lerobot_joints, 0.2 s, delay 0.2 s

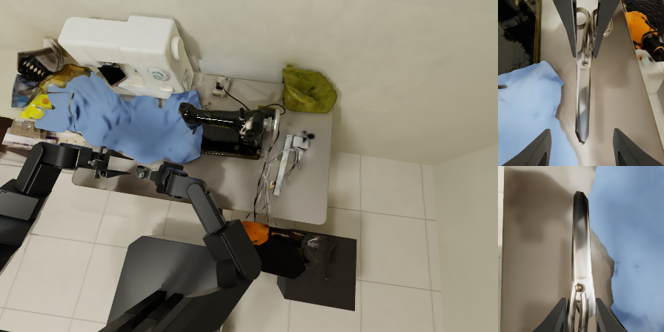R joints -42 26 42 -89 -40 47 56, 467 -46 115, 27 63 -73, 96 -13 25, 21. L joints 44 -24 -30 78 44 -72 -51, 470 64 149, 11 -77 -63, -96 7 -26, 45. Camera 328 -378 891, 27 4 -96, 15 -99 0
{"right_j1.pos": -41.5, "right_j2.pos": 26.2, "right_j3.pos": 41.6, "right_j4.pos": -88.8, "right_j5.pos": -40.5, "right_j6.pos": 46.7, "right_j7.pos": 56.1, "right_grip.pos": 21, "left_j1.pos": 43.5, "left_j2.pos": -23.9, "left_j3.pos": -30.3, "left_j4.pos": 78.0, "left_j5.pos": 44.2, "left_j6.pos": -72.1, "left_j7.pos": -50.9, "left_grip.pos": 45}

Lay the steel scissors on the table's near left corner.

{"right_j1.pos": -41.8, "right_j2.pos": 25.7, "right_j3.pos": 41.6, "right_j4.pos": -89.2, "right_j5.pos": -40.5, "right_j6.pos": 46.8, "right_j7.pos": 56.0, "right_grip.pos": 0, "left_j1.pos": 44.2, "left_j2.pos": -24.3, "left_j3.pos": -31.7, "left_j4.pos": 78.2, "left_j5.pos": 44.3, "left_j6.pos": -71.1, "left_j7.pos": -51.0, "left_grip.pos": 45}
